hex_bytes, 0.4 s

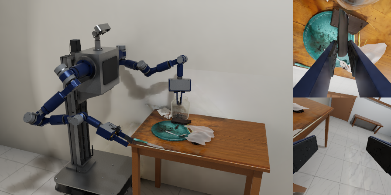R -103 752 1335, 87 38 -31, -21 -26 -94, 86. L 230 694 1795, -1 99 -11, 100 1 1, 18. Camera 875, 0 34 94, 100 0 0

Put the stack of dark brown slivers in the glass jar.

800800800800800800000C7B92D64680B91A947D00
